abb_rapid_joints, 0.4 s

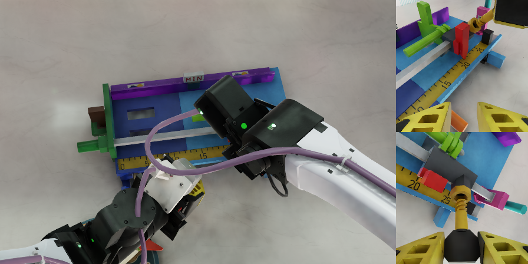R joints 41 94 74 -57 26 -3, 307 -140 133, 44 -20 -88, 56 -70 44, 27. L joints -56 92 29 40 -11 -4, 257 -22 93, 65 -64 -40, -70 -71 0, 22. Camera 3 2 859, 40 -5 -91, -3 -100 4
T_ROB_R: MoveAbsJ [41.4,94.3,74.3,-57.1,26.3,-3.5], vmax, fine, tool0;
T_ROB_R: g_MoveTo 27.1;
T_ROB_L: MoveAbsJ [-56.0,92.2,29.2,39.8,-10.7,-4.4], vmax, fine, tool0;
T_ROB_L: g_MoveTo 21.7;

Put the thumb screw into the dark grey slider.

T_ROB_R: MoveAbsJ [40.9,96.1,75.4,-56.3,26.3,-4.0], vmax, fine, tool0;
T_ROB_R: g_MoveTo 0.0;
T_ROB_L: g_MoveTo 21.3;
